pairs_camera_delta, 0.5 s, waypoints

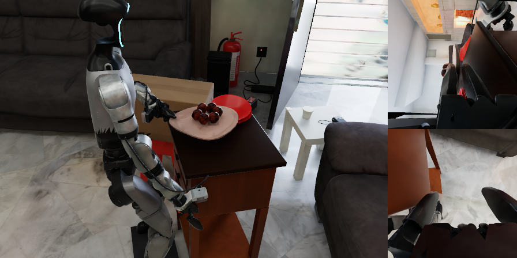R 16 321 1123, 57 70 43, 13 43 -89, 78. L -75 -37 1180, 65 45 -62, 1 80 59, 12. Camera 1509, 0 -80 -60

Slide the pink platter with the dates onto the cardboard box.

R: position x=+0 y=+0 z=+0 | L: position x=-32 y=-112 z=+138 rotation rx=-0.4 ry=-27.4 rz=-20.7 grip=-12
